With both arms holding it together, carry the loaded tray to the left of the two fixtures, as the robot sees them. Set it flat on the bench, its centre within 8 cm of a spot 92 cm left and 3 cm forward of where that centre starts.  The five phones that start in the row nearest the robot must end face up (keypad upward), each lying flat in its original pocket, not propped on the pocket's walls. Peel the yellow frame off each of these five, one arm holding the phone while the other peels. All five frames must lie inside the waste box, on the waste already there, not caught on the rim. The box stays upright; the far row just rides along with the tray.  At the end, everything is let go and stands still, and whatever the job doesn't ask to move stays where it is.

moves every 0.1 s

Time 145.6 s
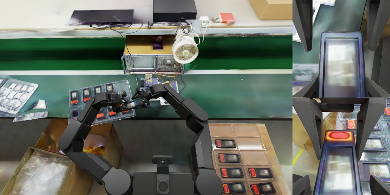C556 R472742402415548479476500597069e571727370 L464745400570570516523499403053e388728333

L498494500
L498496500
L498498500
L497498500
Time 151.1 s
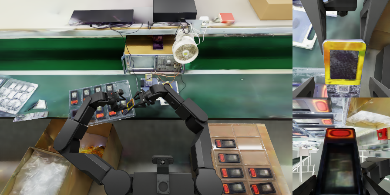C556 R472742402415548479525500403053e571729370 L463739400575564519524500403064e386721330

L502503499
L501502499
hold
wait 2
L503505501
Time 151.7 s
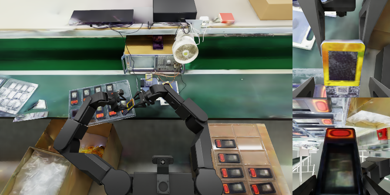C556 R472742402415548479525500403053e571729370 L463739400575564519524500403064e386721330

L506508501
L507509500
L507507500
L506506500
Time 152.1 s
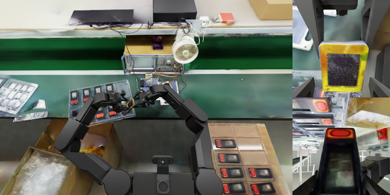C556 R472742402415547479525500403053e571729370 L465742401575564519524500403064e387722331

L506507500
L506507500499500501500
L505505500
L503503499
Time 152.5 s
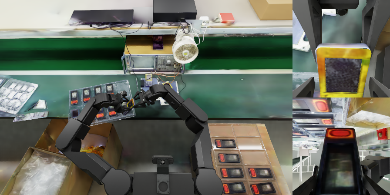C556 R472742402415547479525500403053e571729370 L467744401574564519524500403064e387723332

L501502499
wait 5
L500500500500500500495
L500500500500500500495
L500500500500500500495
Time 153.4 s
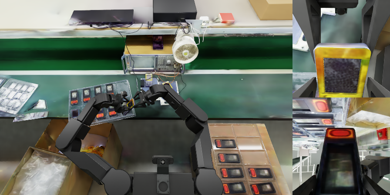C556 R472742402415547479525500403053e571729370 L467744401574565518524500403059e387723332

L500500500500500500495
L500500500500500500495
L500500500500500500495
L500500500500500500495
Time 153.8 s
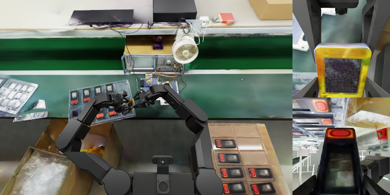C556 R472742402415547478525500403053e571729370 L467744401574565518524500403053e387723332

L500500500500500500495
L500500500500500500495
L500500500500500500509
L499499500
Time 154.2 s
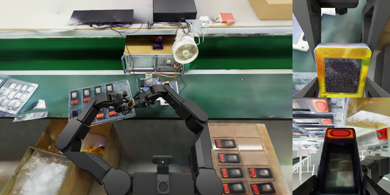C556 R472742402415547478525500403053e571729370 L467744401574565518524500403053e387723332

L498499500
L498498500
L497497500
L494495499
L492493499
L485486497
L479481496
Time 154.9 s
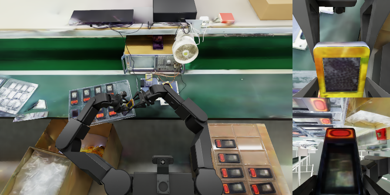C556 R471742401415547478525501403053e571729370 L465744399574565516522498403053e387723331

R502500503 L482482499
R503500502 L489488503502498499500
R503500501 L493493503
L493493504
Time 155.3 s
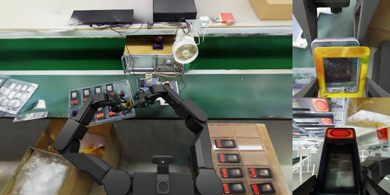C556 R471742402415547478525500403053e571729370 L464741398574565516522499402053e386722330

L493493504
L494493504
L494494503
L496495501
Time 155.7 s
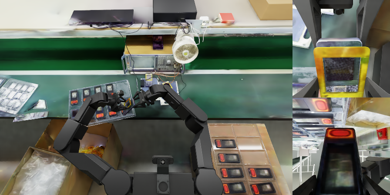C556 R471742402415547478525500403053e571729370 L463740399574565517523499403053e386721330

L497498501
L498498500
hold
hold
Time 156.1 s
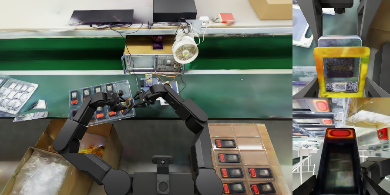C556 R472742402415547479524500403053e571729370 L462740399574565517523499403053e385721328

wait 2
L491506490499498503500
L482513480498496506500
L478517470498496508500
L489515476498499506500
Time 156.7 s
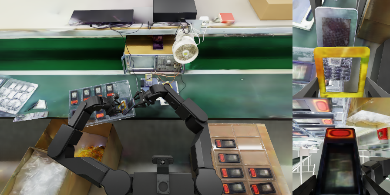C556 R472742402415547479524500403053e571729370 L453742393569569522531499405053e381721320

L492517476498500506500
L487520474497498507500
L480522469497497508500
L486518477498498506500
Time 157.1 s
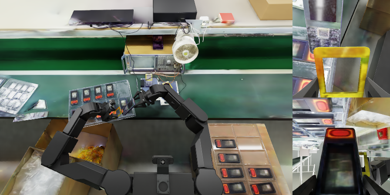C556 R472742402415547479524500403053e571729370 L446746385562574524536500407053e377720310

L490520477497498506500
L487523473496498508500
L481525467495497508500
L487520477496498506500
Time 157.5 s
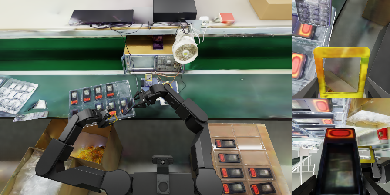C556 R472742402415547479524500403053e571729370 L439751378555579525541500409053e374720301

L489520477497499506500
L487522474496498507500
L481524468495497508500
L487519477497498506500
